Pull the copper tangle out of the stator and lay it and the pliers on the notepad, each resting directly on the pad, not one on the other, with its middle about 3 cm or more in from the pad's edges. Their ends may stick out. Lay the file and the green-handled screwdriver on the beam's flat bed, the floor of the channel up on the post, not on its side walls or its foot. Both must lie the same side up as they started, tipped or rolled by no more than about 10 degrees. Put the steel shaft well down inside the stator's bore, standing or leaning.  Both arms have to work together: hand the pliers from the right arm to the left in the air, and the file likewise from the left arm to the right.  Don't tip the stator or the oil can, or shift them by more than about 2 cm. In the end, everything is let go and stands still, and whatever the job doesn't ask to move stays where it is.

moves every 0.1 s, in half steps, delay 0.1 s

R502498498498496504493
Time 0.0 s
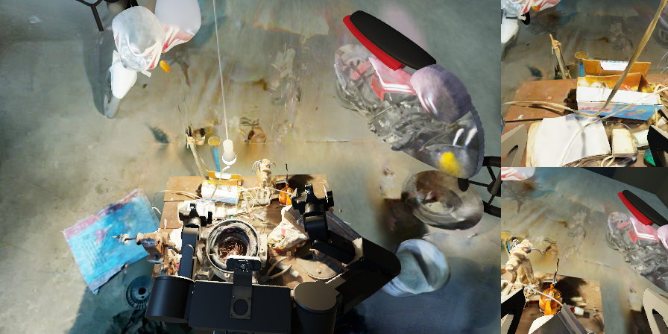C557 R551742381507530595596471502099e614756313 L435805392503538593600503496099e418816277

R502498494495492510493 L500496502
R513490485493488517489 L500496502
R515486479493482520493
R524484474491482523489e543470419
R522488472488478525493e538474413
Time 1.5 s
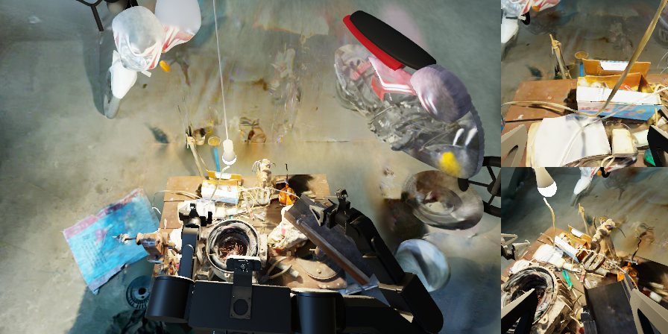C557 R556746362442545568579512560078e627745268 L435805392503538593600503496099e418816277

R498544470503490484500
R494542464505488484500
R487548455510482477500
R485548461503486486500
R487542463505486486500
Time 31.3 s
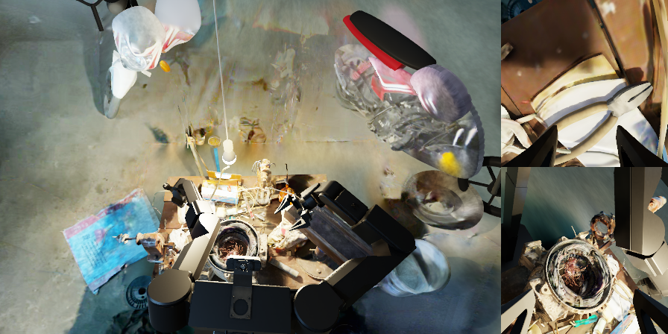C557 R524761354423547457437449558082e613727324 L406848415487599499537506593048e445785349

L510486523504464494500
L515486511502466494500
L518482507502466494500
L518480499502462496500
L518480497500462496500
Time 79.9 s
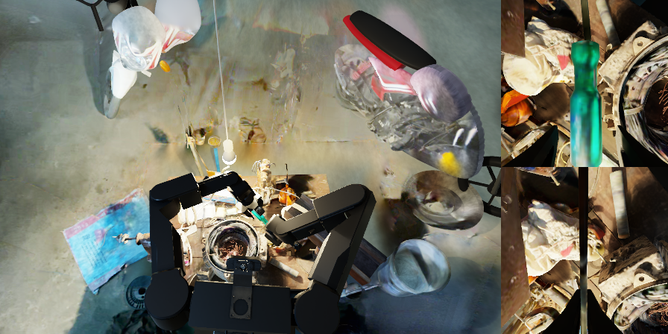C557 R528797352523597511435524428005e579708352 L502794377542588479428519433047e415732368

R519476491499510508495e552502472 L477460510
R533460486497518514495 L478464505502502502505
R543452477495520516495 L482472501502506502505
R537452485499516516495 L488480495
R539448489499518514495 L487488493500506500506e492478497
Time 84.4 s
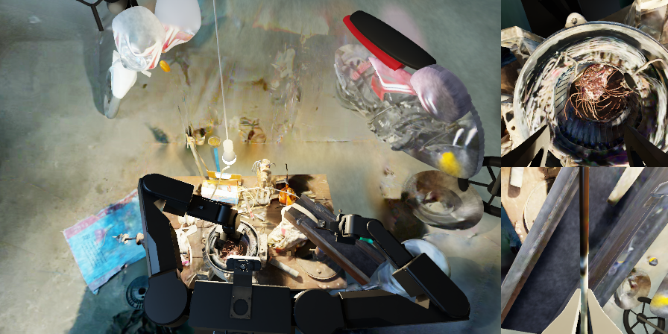C557 R582774349504598522529478593005e628715279 L474806346502595470407513536061e414716367

R510514501484530501495 L497508490
R508512499486524503495 L498504496
R506512502490516501495 L498504498
R504510500494508500495
R500508498
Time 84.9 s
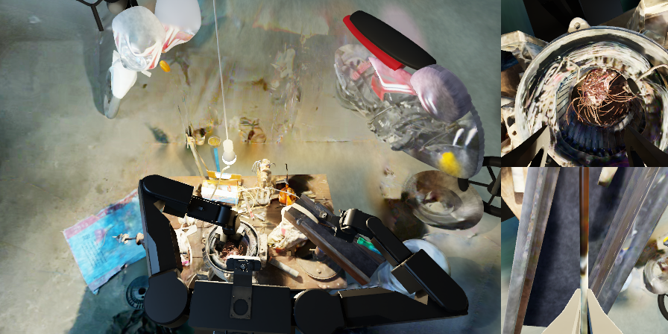C557 R583774349506599515543484589005e628714281 L474806345502595469408513536061e413718367

R500508498
R500508498
R500508498
R500506498
hold
hold
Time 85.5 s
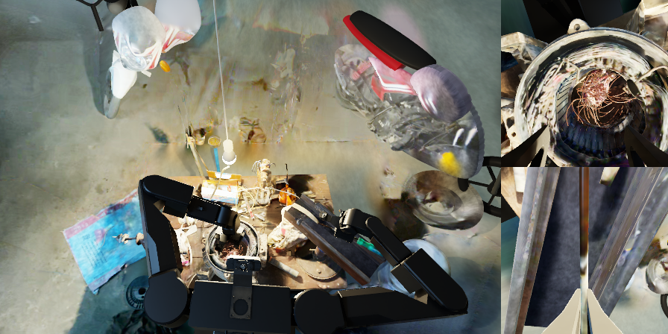C557 R584775349505599514543485589005e628714282 L474806345502595469407513536061e413718367

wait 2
R500506500498502500495 L500510500500502500500
R500512500498504502495 L500520498498504500500
R500522498496506504495 L497540492494510502500
R502528498496508504495 L494558494494514504500
R504538498494512504495 L491572493494514506500
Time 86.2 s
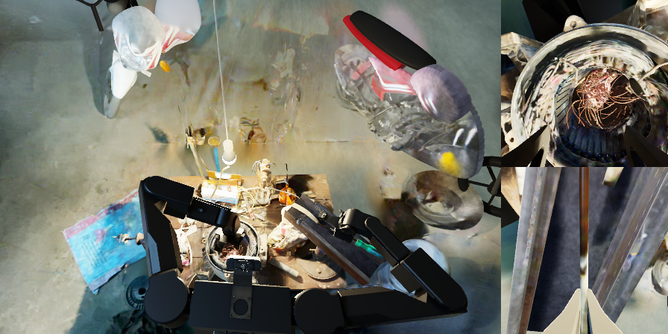C557 R583779348502599511547490588005e628715283 L473812345501595467410515541061e415722367

R504544498492514505495 L495574490494516504500e524558506
R504546498492512505495 L495574492492516505500e520564505
R504546498494512504495 L495572488490514505500
R506540500496510504495 L496562496496512504500
R506538498496508502495 L498552500498508504500e512548497
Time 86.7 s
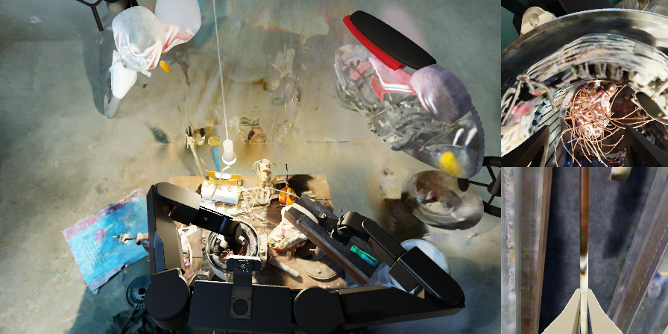C557 R582790348496600505557498582005e627716285 L473829343495593463416516552061e419734368

R506528500498506500495 L498542498e498552494
R504524500 L503536492
R504518502 L502526500
R504514502 L503524510
R504510500 L502520502e491534491
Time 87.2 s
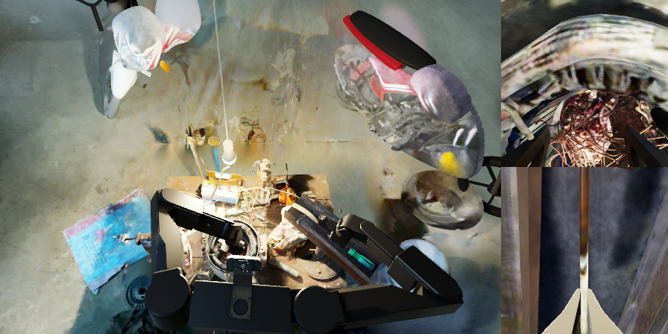C557 R583795347495600504559500581005e627717287 L472837342493592462417515553061e420743367

R504506502 L500518500e485536489
R504506502 L505516492
R504506502 L498516502
R502506502 L501512508
R502506502 L500512502e491520493
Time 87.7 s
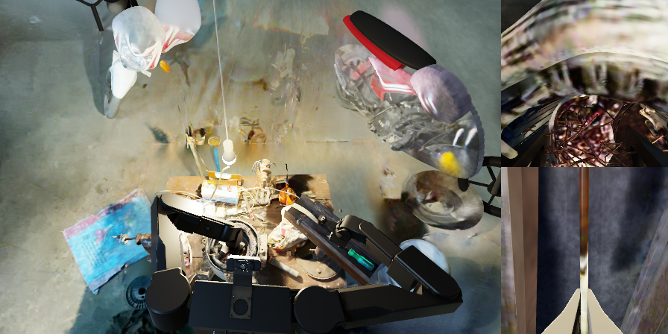C557 R583796348495600504559500581005e627717288 L472841342492592462417515554061e418748366

R502506500 L500512500e491524491
R502506500 L502508496
R502506500 L498502504
R502504500 L501498508
R502504500 L501500508
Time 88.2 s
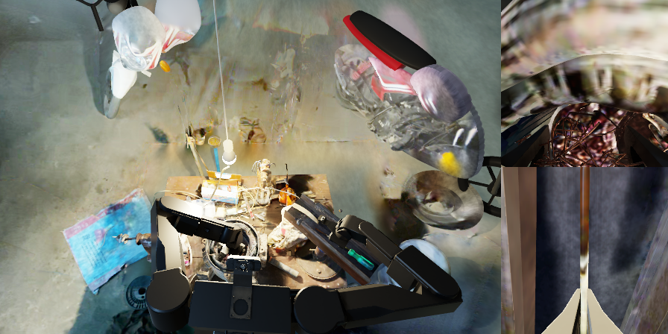C557 R583797348496600504559499581005e627717288 L472842341492592462417516554061e417751365

R502504500 L500498506
R502502498 L500498506
L500498504
L500498504
L500498504
L500498504
L500498504
hold
L500498504
L500498504
L500498504
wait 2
R500500500498500500514 L500500500500500500495
R500500500498500500514 L500500500502500500495
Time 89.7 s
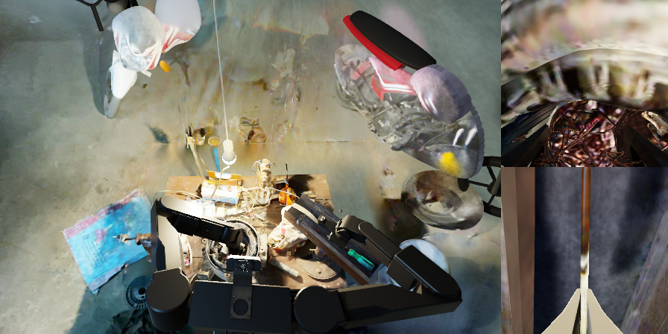C557 R583797348496600504559499581006e627718288 L472843342492592462417515554060e417751365

R500500502500502502512 L500500500502500500490
R500496504 L500498498500500500490
R502496504 L500500500500500500490
R502496504 L498500500500500500490
R500496504 L498502500500500500490
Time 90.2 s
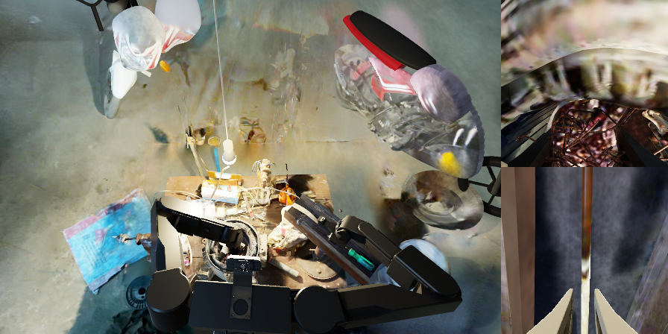C557 R583798348496600503559499581017e627718288 L473842342493592462417515554046e417751365

L498502500500500500490
L498500500500500500495
R500492502 L500494502500500500495
R500484502 L500490502500500500495
R500464504 L500480502500500500505
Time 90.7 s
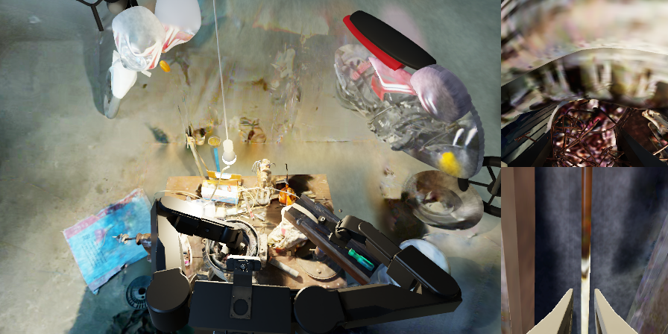C557 R583797347496600502560501580017e627717287 L473842342493592462417515554046e417751365

R501444508 L500470504
R497424512508498501500 L503454508
R493414509508498503500 L503442512e484468503
R473420510508506505511 L509434517e484462505
R455432513506512506511 L513432521504502496500
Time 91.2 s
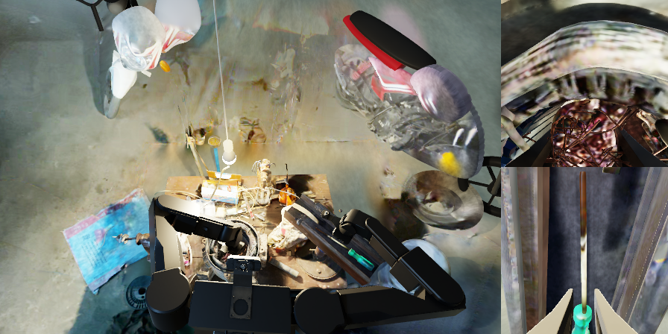C557 R583782348494600504563501577022e627715286 L472835341491591460416515553046e415747365

R431458511502514504517 L514428523504504496500
R417474516502518504512 L512430523504502496500
R418484509500510504507 L509440517
R424484507500512504512 L509442515
R421484511498518504511 L509438517
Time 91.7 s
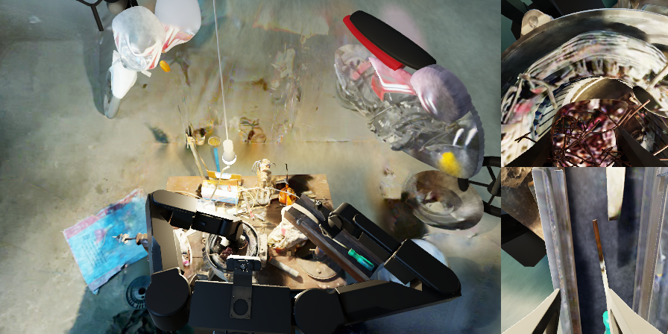C557 R568777351492600503579505561043e625713295 L473824344492592461417515554046e413740366

R419486511500514504507 L509438519
R416486510500514504500e467472580 L508444524498498496500
R418486507498518504500e461468579 L507450522494496498500
R424488507498514500500 L506456528496492498500
R422494503496514502500 L506460536494488498500
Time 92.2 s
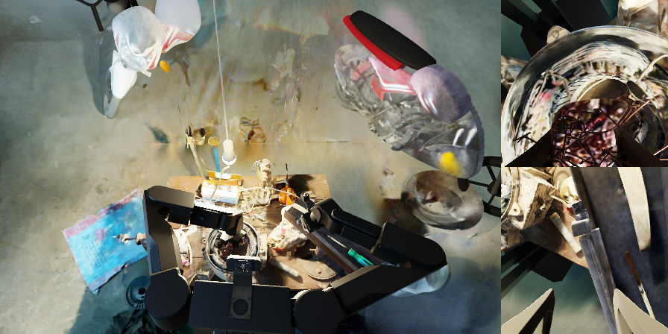C557 R550775355489599502590509543049e618709312 L474814346493590456416518551046e412734367

R422492505498518504500 L503466540488486501500
R420492507498514504500 L503470542490486501500e500464502
R420496501497514508500 L505470546488482501500e504460502
R420496505499520510500 L501466550486480503500
R440496502499512508500 L501478542490484503500
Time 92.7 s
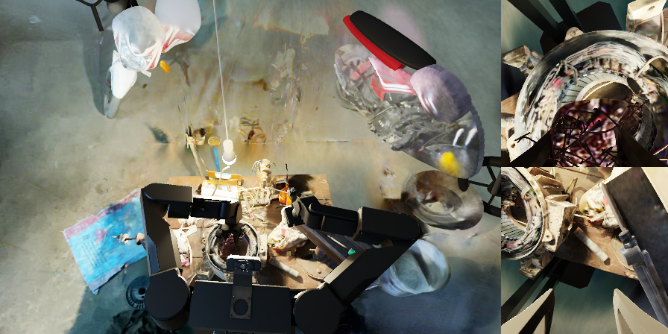C557 R533773358484599503597515520049e609712328 L474808352498581442410524537046e411730367

R452498495501506518500 L503478542494484500500
R466500496504514526500e514584497 L501472540490480503500e508464501
R477504488504512534500e534608472 L497472550498476502500e504456502
R483506479507506540500 L488476563511476507500
R497502478507506540500 L490480553517476507500
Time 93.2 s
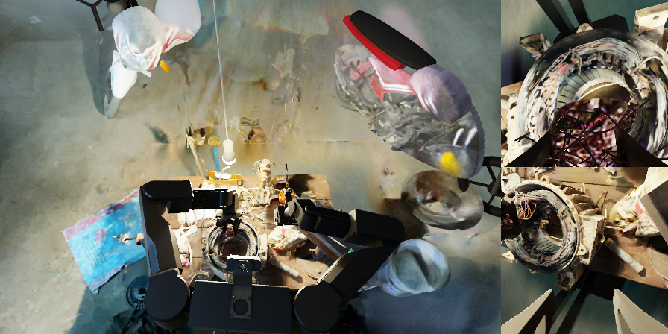C557 R524774357462592509592537513049e609729329 L473806360506578437405523520046e410726366

R497502482509506538500 L487486549522476507500
R495502482507508538500e529600426 L491480547524478506500
R497502480506508536500e523604422 L495474546526480506500e488468495
R493508478510506535500 L497474540526482504500
R500508474514506531500 L493476541526482504500
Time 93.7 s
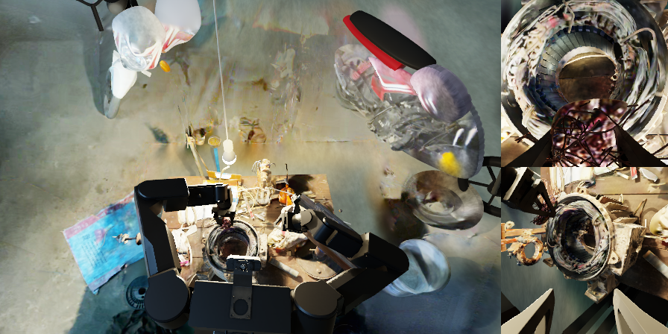C557 R522774355435574518576564512049e617749310 L468807370509590457401512502046e407724365

R510526465519504521500 L491478539524480504500
R513540455523500512500e523528396 L493480539524480504500
R516554447526496502500e523508400 L498482532520482503500
R514554443528494500500 L498488526518482503500
R515542451518496497500 L501496514512488501500
